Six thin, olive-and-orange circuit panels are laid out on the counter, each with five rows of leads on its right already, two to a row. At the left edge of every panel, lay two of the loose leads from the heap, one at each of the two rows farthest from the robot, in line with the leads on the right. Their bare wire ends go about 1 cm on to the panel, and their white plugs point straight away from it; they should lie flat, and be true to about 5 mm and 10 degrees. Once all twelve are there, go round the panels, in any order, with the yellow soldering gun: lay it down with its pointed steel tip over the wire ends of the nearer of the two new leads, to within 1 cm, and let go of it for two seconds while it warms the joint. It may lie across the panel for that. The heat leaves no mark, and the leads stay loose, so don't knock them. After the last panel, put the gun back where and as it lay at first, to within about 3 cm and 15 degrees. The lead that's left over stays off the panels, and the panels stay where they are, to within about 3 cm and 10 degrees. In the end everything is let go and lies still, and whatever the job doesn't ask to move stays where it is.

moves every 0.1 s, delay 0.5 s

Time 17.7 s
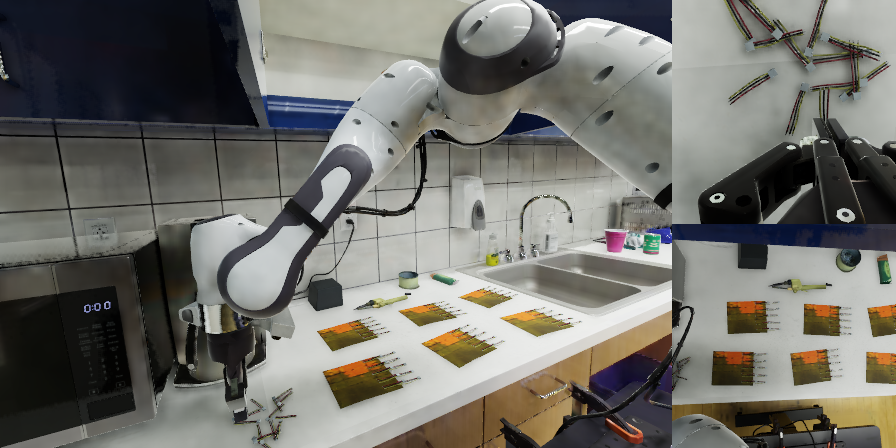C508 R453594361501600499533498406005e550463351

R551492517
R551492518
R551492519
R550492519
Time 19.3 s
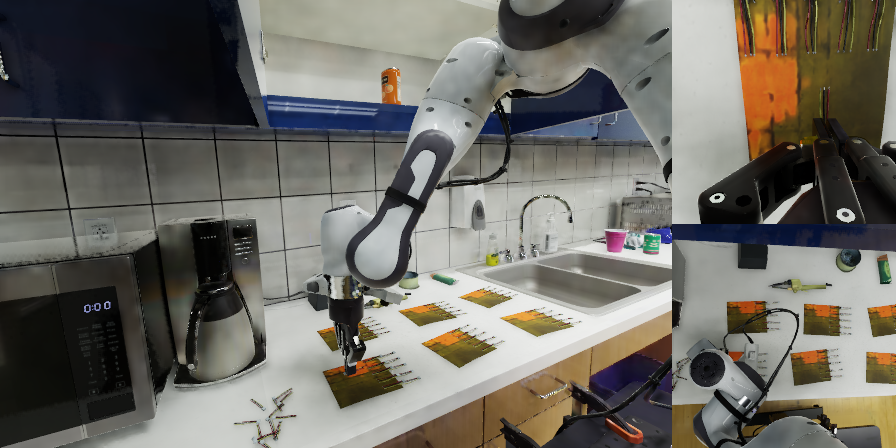C508 R502594388501600498532498405005e576446355

R548493519
R548493519
R547493519
R547493519
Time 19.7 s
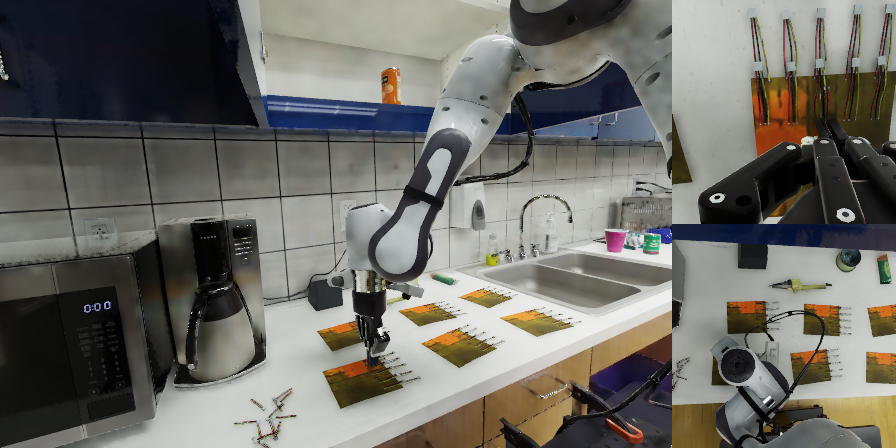C508 R515594394501600498532498405005e582444355

R547494519
R546494519
R546494519
R546494519
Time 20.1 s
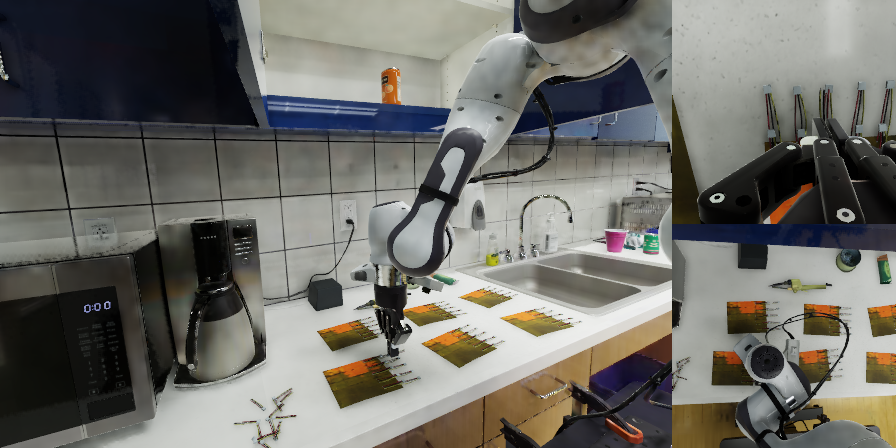C508 R528594401501600498532498405005e587442355

R545494518
R545494519
R546494519502501501495
R544494519
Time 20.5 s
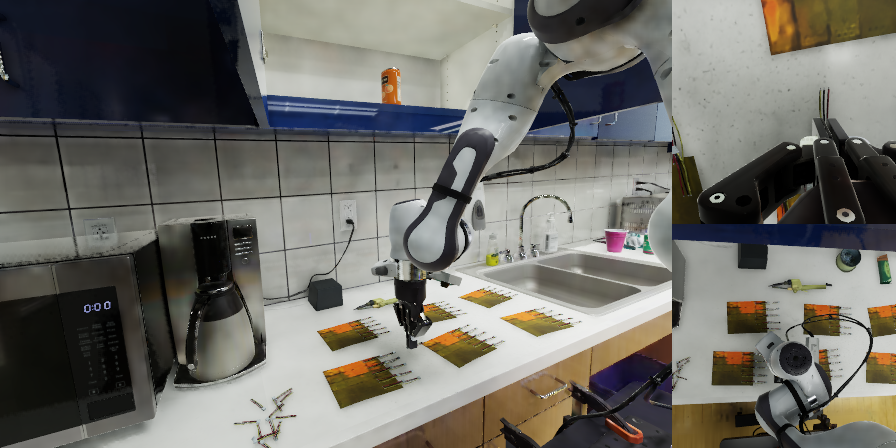C508 R541594408501600498532498405005e592441355

R545495519
R545495520
R543495521
R543495522
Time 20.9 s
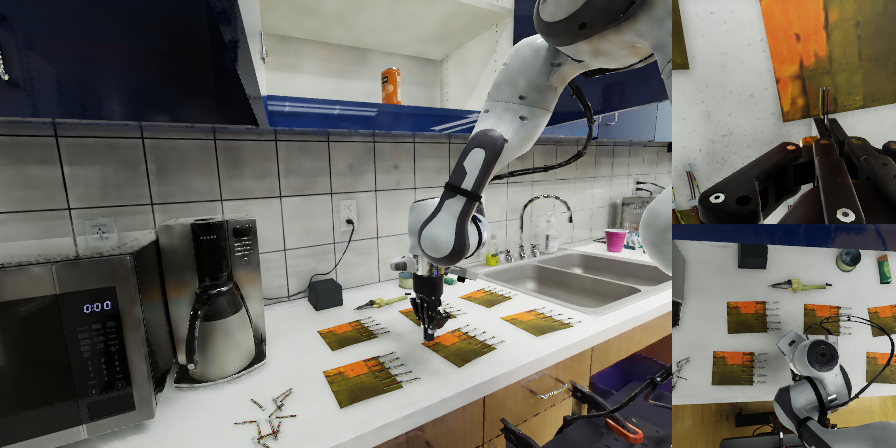C508 R554593415500600498532498405005e597441356

R543495524
R542496523
R542497524
R542499524
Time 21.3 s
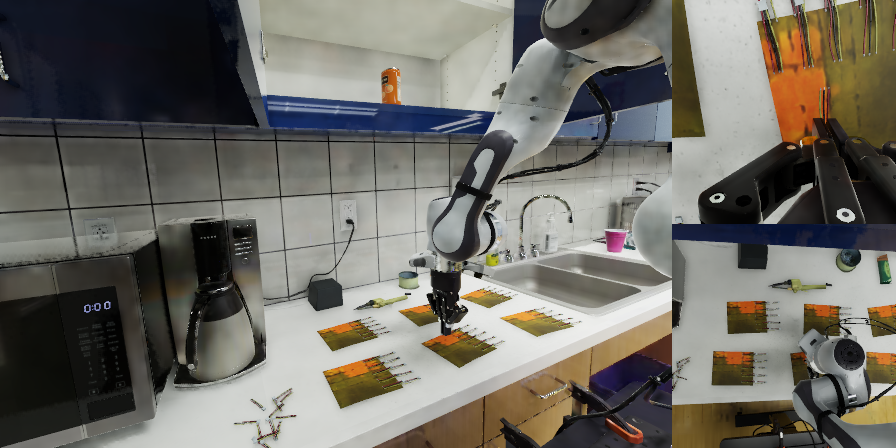C508 R565594420500600497532497405005e602441356

R541500523
R542502523
R543502522
R542502522
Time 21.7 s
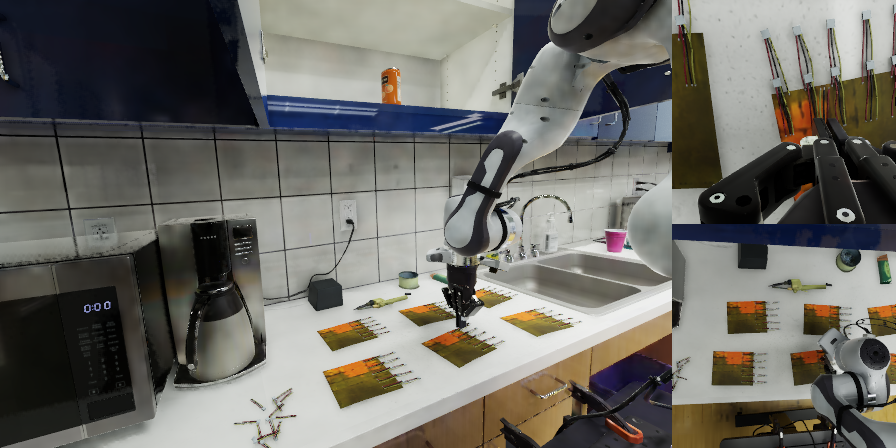C508 R578593426500600499532499405005e606441356

R541504521
R537505520
R532506517
R525506514
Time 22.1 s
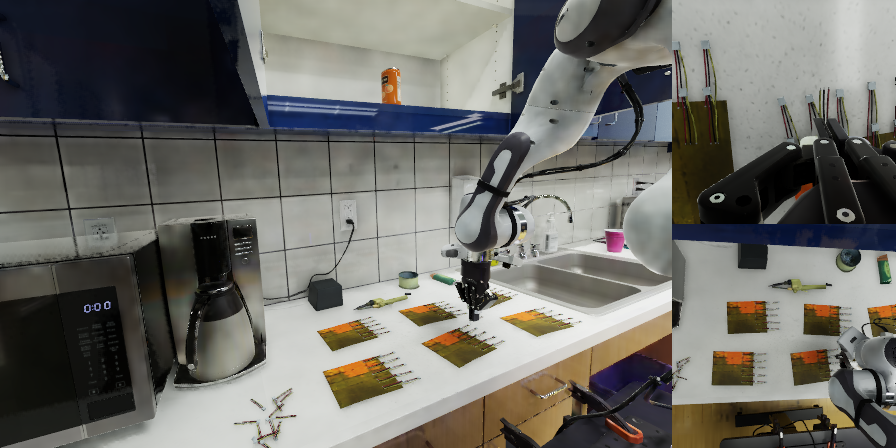C508 R592592434499600501532501405005e611442358

R520508511
R516509508
R513509506
R512509505
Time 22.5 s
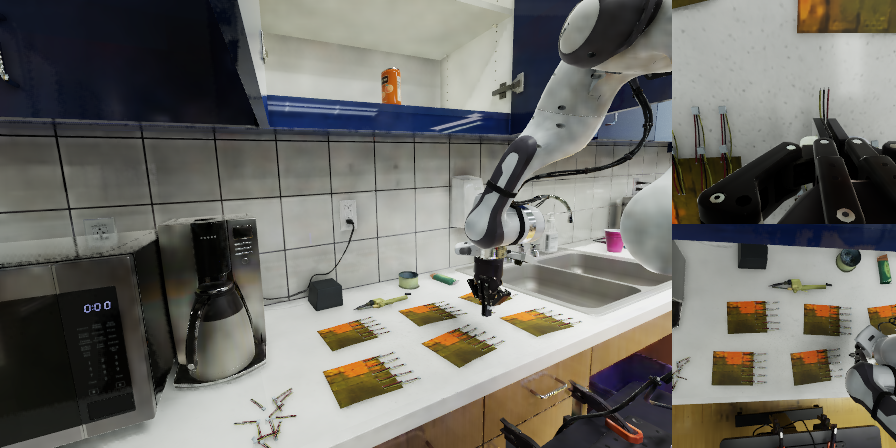C508 R604592441499600501532501405005e615444360

R511507505
R509507504
R507508503
R506510502
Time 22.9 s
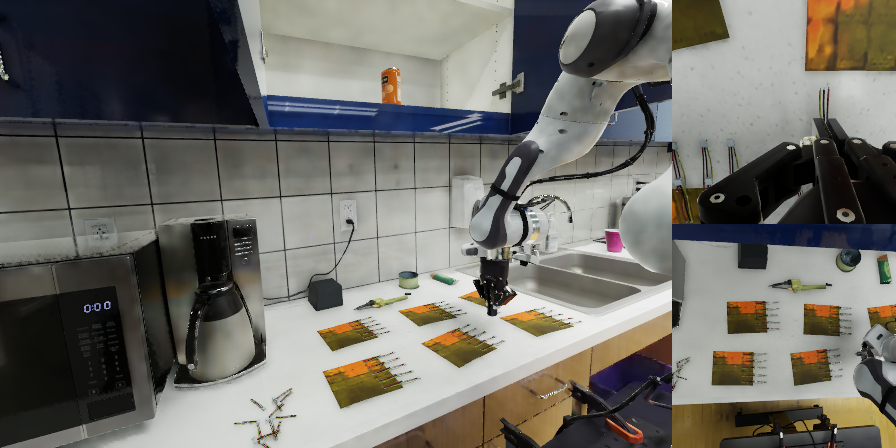C508 R609594444499600501532501405005e618447363

R506509502
R506506502
R505503503
R505501503
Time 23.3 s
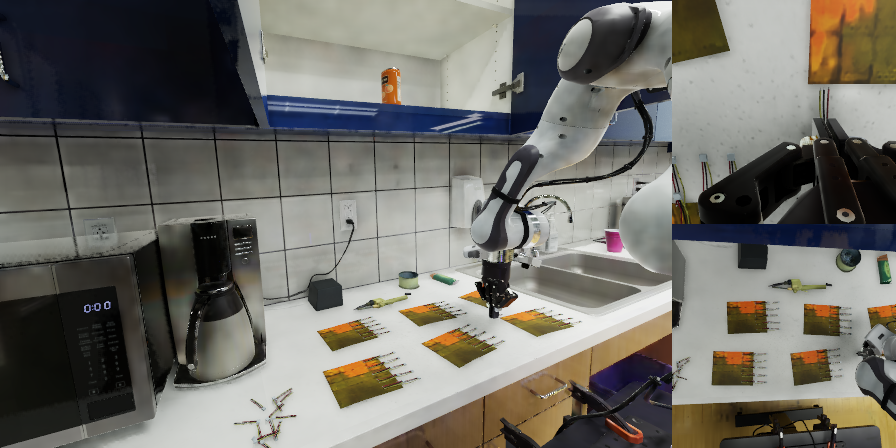C508 R611597445499600500531500405005e619448365

R505501503
R505501503
R504501503
R502501502
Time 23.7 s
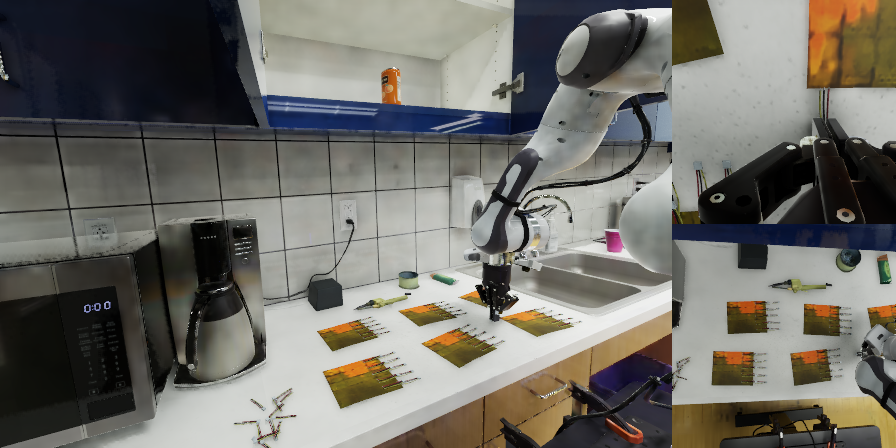C508 R611599444498600499531499405005e620450366

hold
hold
hold
hold
hold
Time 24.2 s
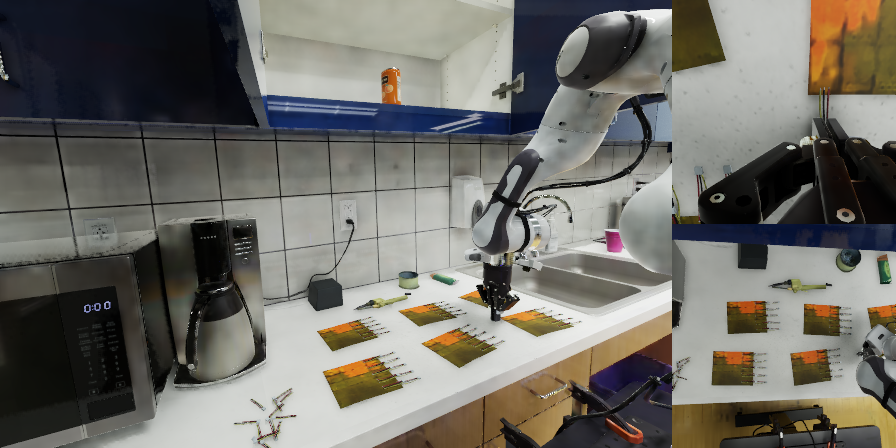C508 R612599445499600499532499405005e620450366

hold
hold
R501500501501502500495
R501501502
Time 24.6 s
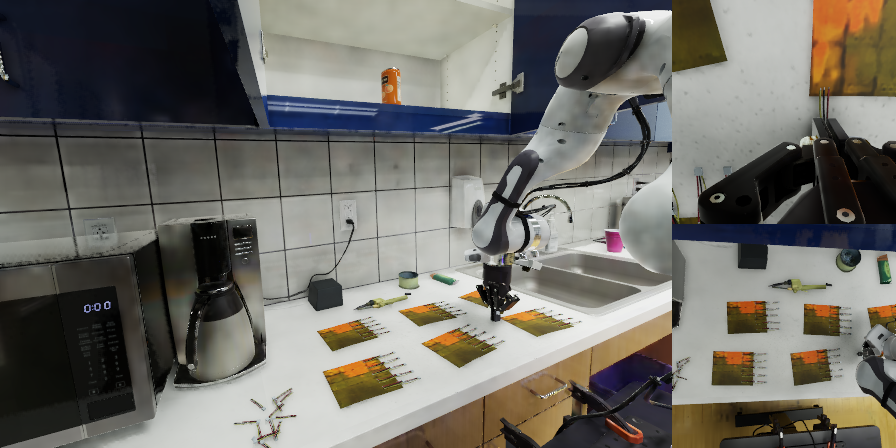C508 R612599445500600499532499405005e620450366

R501502502
R500503502
R500502502
R500501502
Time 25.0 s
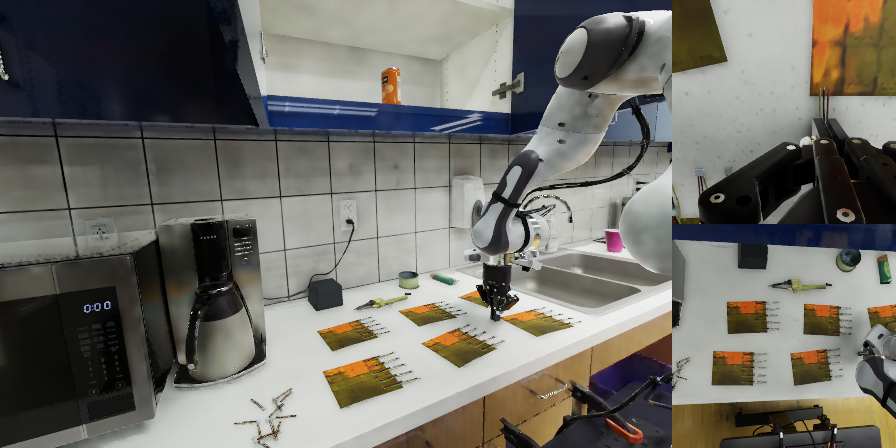C508 R612599445500600499532499405005e620450366

hold
hold
hold
hold
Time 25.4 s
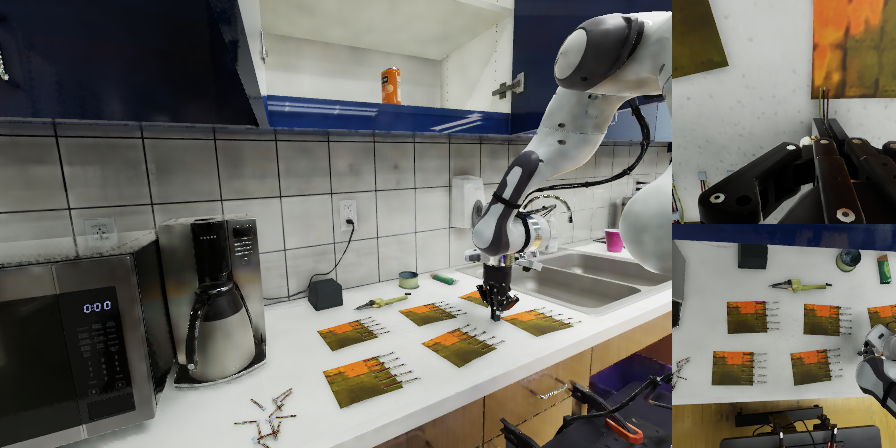C508 R613599446500600500530500405005e620450367

R500501500500500500515
R500500500500500500515
R500500500500500500515
R500500500500500500506
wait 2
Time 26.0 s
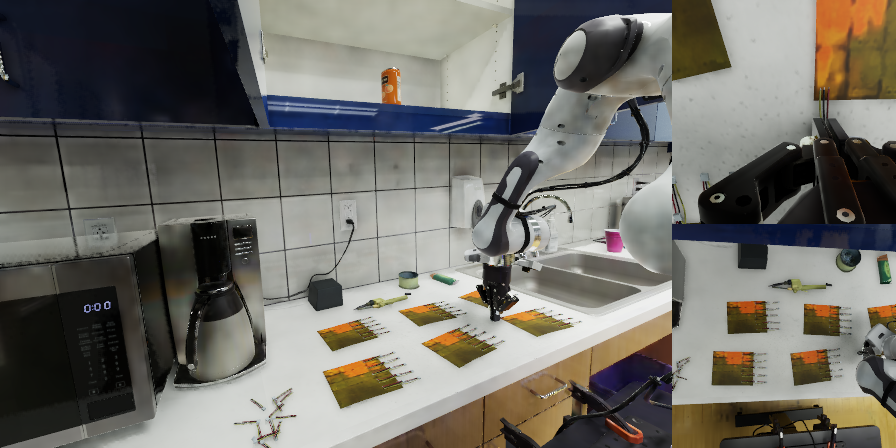C508 R613600446500600500530500405005e620451367

hold
hold
hold
hold
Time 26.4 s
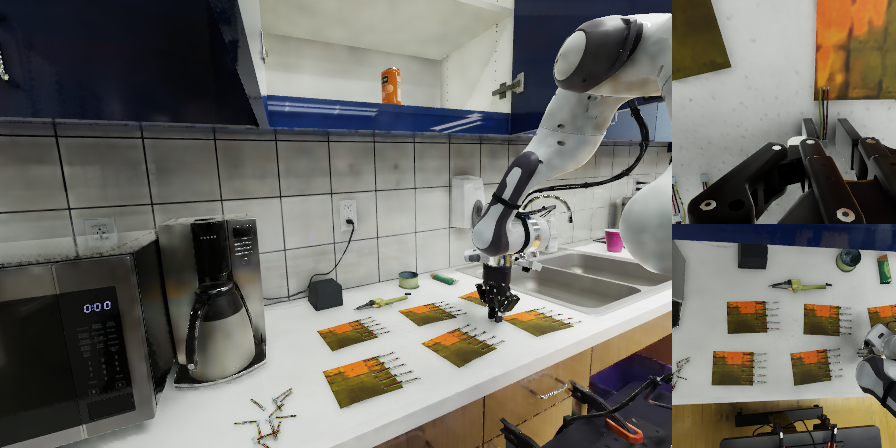C508 R613600446500600500530500405021e620450367

hold
R498491499
R496481498
R483477492
R470474484499502500500
R464476477
R459481470497503500500
R458485466497503500500
R459488465497503500500
R459490465498503500500
R458490466499503500500
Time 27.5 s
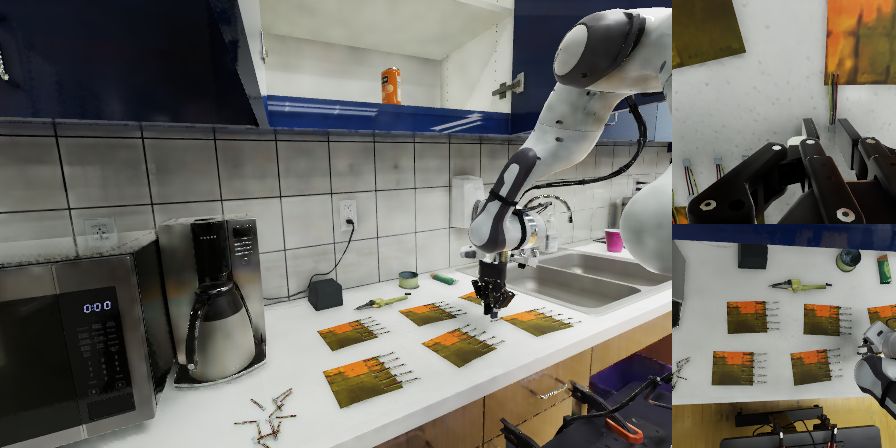C508 R608596447500600502530502405021e618449365

R459490468499503501500
R459491469500503501500
R459491469500504501500
R460492470500504500500
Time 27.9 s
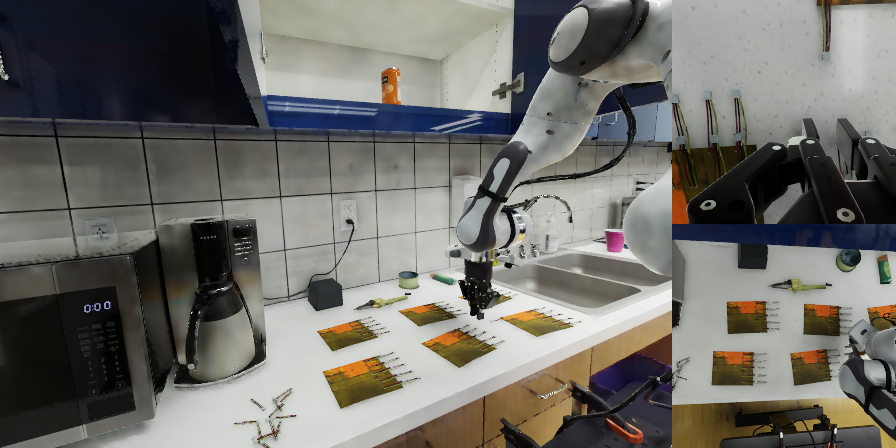C508 R595594441500600501529501404021e612446363

R460492470500504500500
R459491470500503500500
R461491471
R461492471500503500500
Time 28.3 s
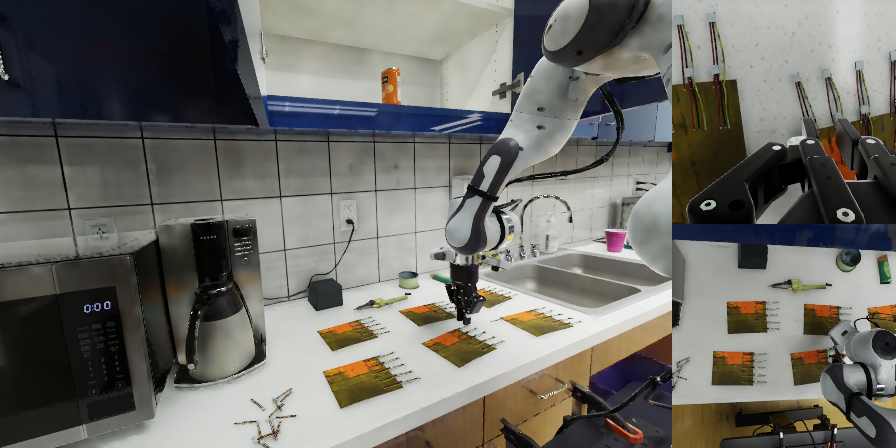C508 R584594435500600500527500404021e608444361

R461492472501503500500
R462492472501503500500
R462493472501503500500
R463493472
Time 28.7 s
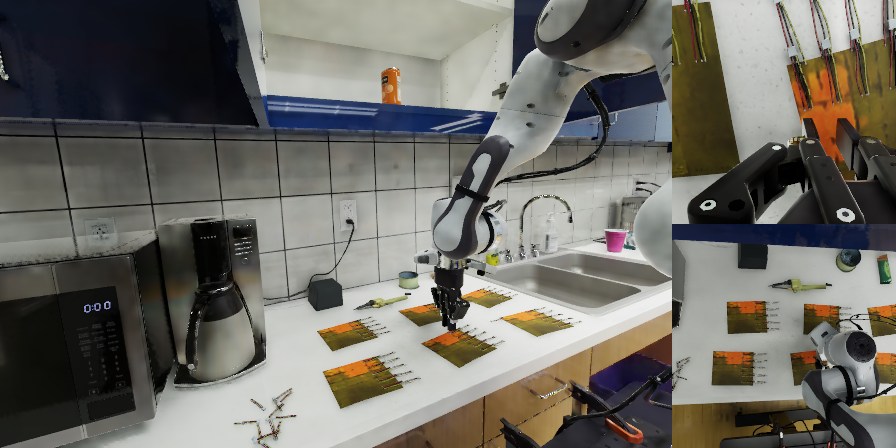C508 R569594427500600499525499403021e602443359

R464493474500503500500
R464493474
R463493474
R463493475500502500500
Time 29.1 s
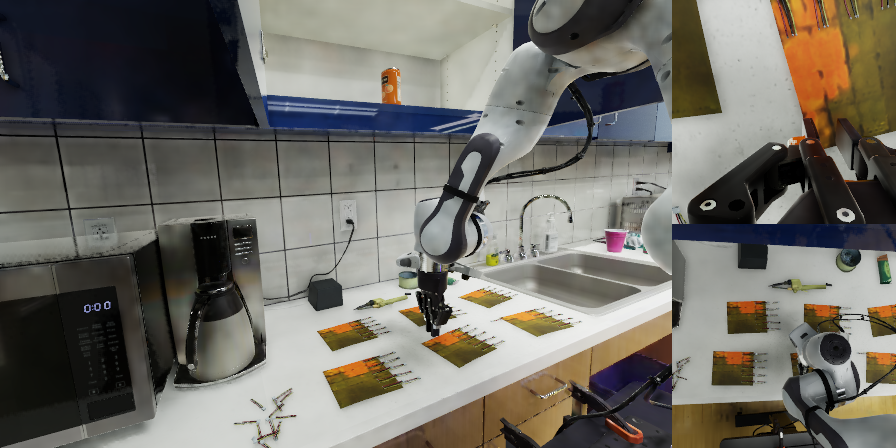C508 R555594421500600499522500403021e596442357

R462493476500503500500
R461494477500503499500
R462495479
R461496479500502499500
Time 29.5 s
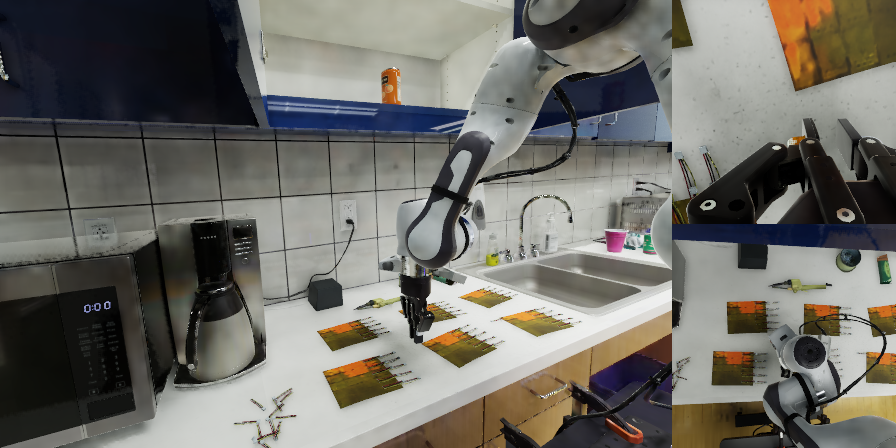C508 R543594414499600499520500402021e591442356

R461497479499502499500
R462499479499503498500
R462500479498503498500
R461500478498502497500
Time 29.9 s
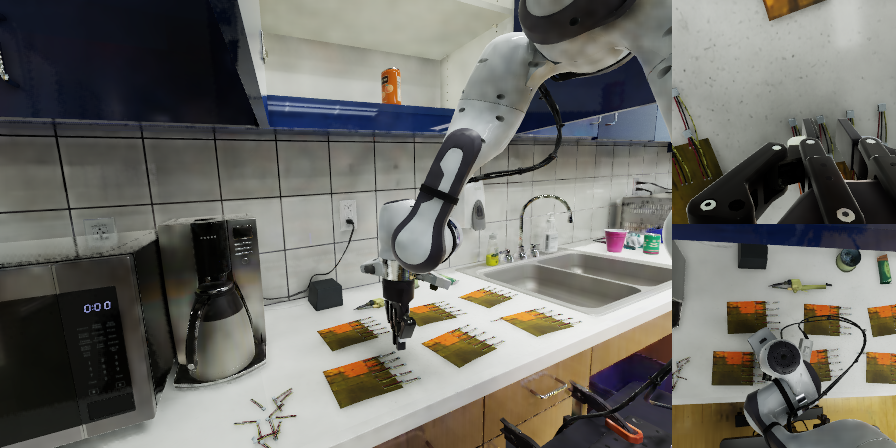C508 R532593407499600500518500402021e587442354

R462500479498502497500
R461500479498502497500
R461500480498502497500
R462501480498502497500
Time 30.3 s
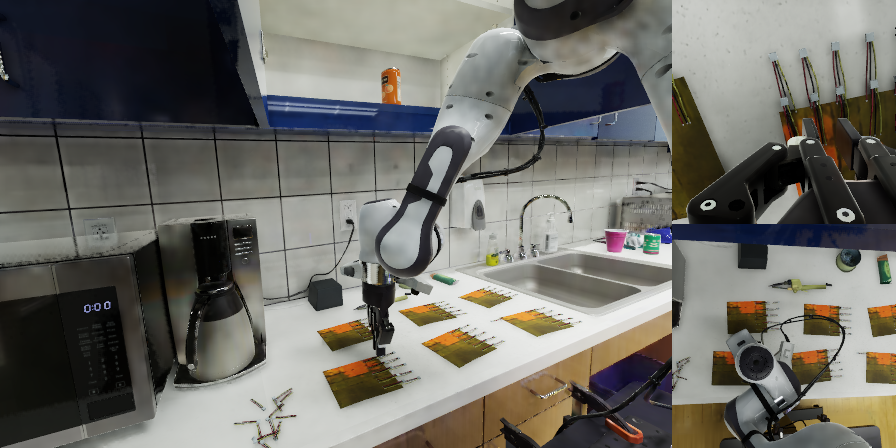C508 R517592400497600501516502401021e581443352

R461501480499502497500
R461501480499503497500
R461501480499503497500
R461500481498502497500
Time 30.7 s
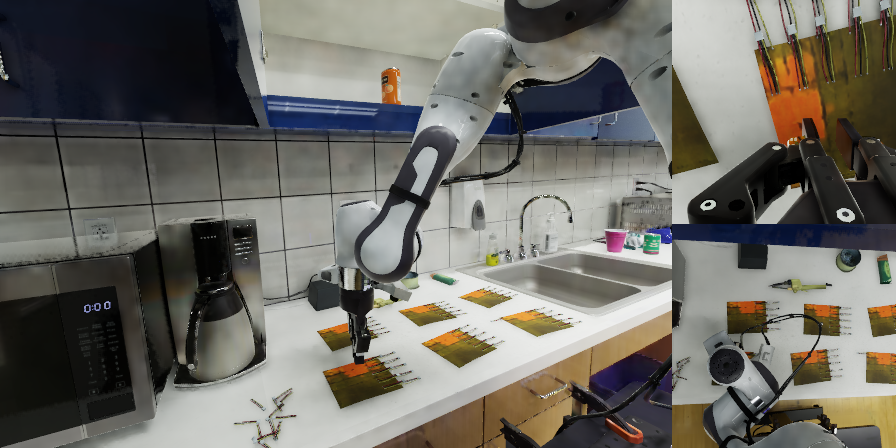C508 R504592394497600501514501401021e576445352

R461500481499502497500
R462501482499502497500
R461501482499502497500
R460501482499502497500
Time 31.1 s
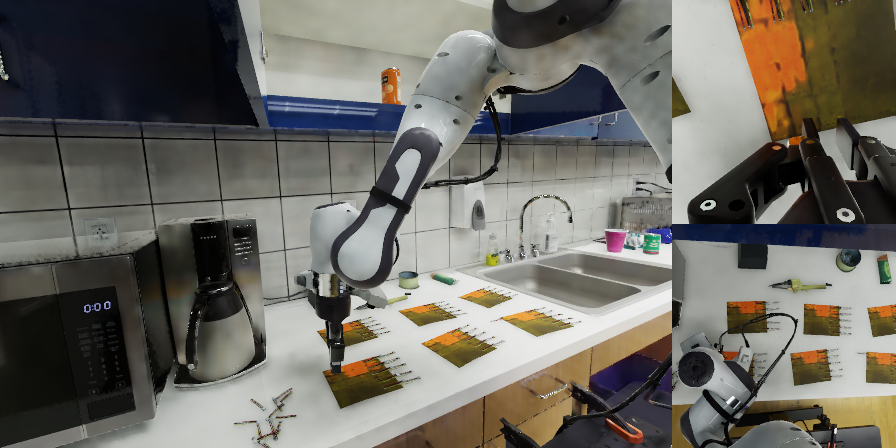C508 R491592387497600501512501401021e570447351

R461501483499502497500
R460501483499503496500
R460501483499503496500
R460501483499502497500
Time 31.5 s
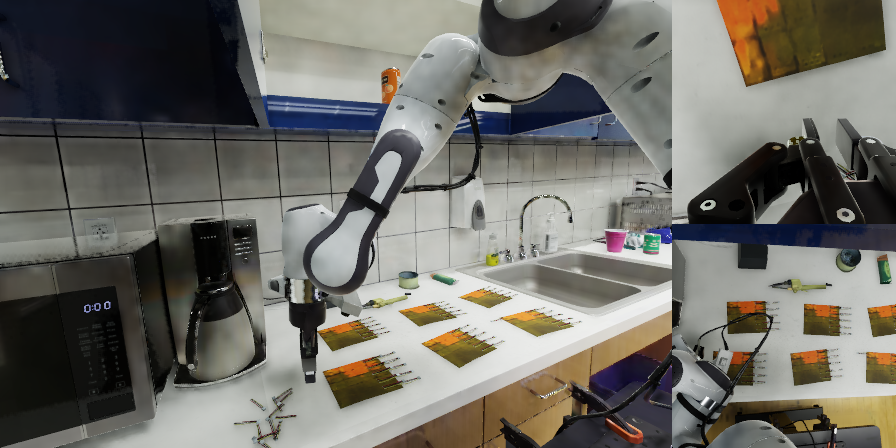C508 R478592380497600501510501400021e564451350

R463501485499502497500
R469502488499502497500
R475501491500502497500
R480501493500502497500
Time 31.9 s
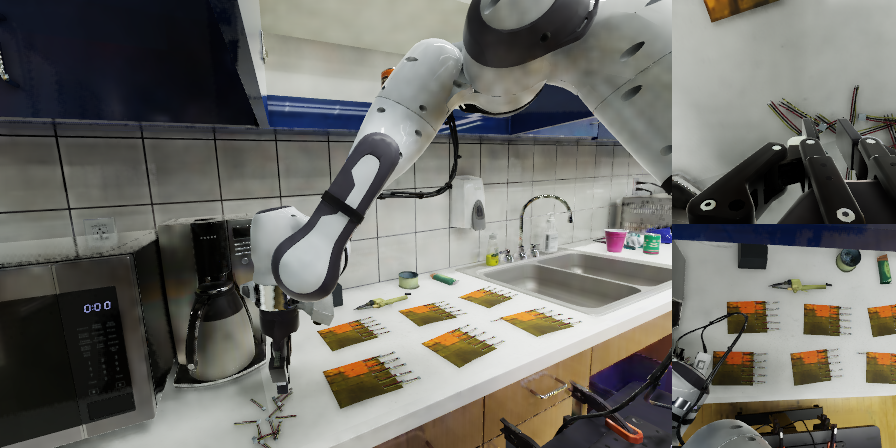C508 R466592374497600500508501400021e557455349

R485500495500501496500
R489499496500501496500
R491499497500501497500
R493499497499501497500
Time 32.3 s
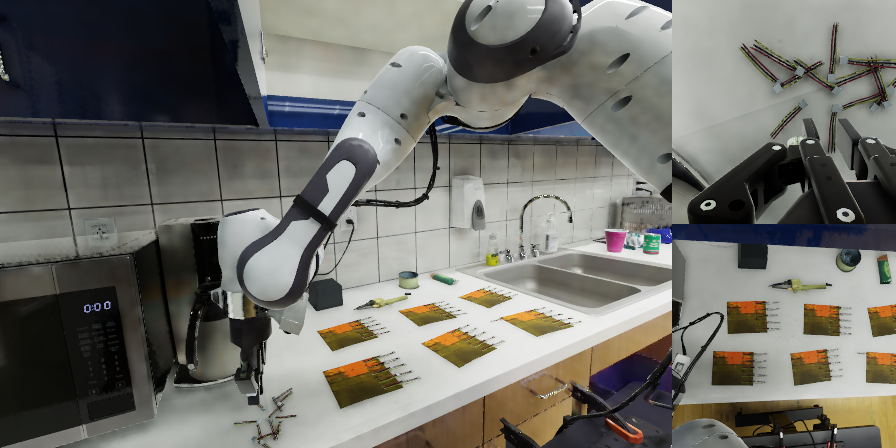C508 R455592369497600500506500400021e552460348

R494499497499500497500
R495499497499500497500
R494498496500500497500
R497498496500500497500
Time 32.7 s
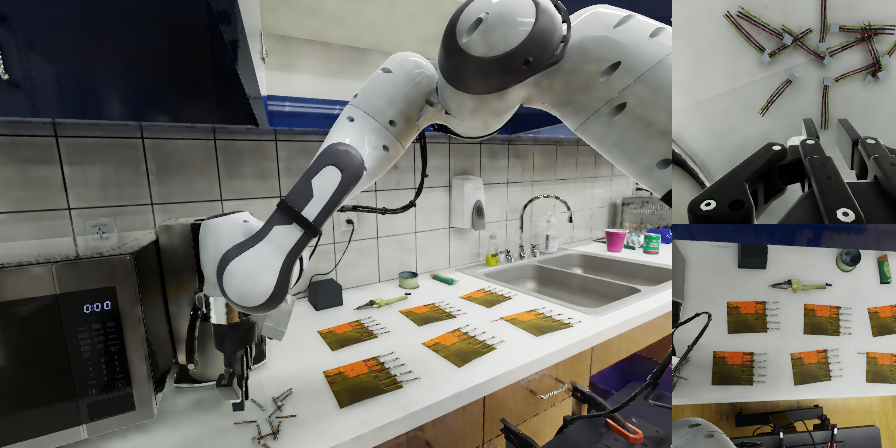C508 R448592366497600500505500400021e548463347

R500498497500500496500
R502498499500500496500
R503498501500500497500
R504498501499500497500
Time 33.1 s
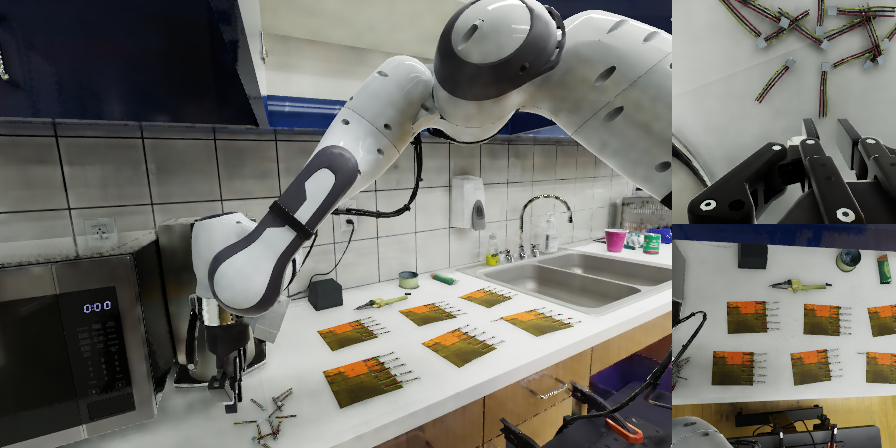C508 R446593365497600500504500400021e546465347

R504498501499500497500
R503498500
R501498499
R500499498
